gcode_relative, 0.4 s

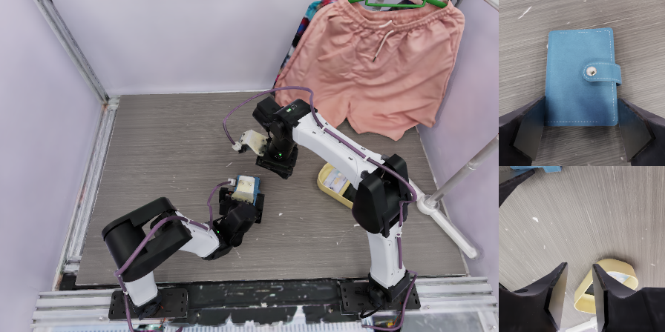R 326 -72 131, 5 14 -99, 96 -29 1, 29. L 287 47 21, 88 -19 -43, -22 -98 -1, 75. Camera -94 29 904, 49 0 -87, -3 -100 -1

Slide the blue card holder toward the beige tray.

T1 G91 G1 X0.6 Y-0.1 Z0.0 A-0.2 B-0.1 C-0.1 S27.7
T2 G91 G1 X0.6 Y-0.4 Z0.7 A0.1 B-0.2 C-0.2 S60.4
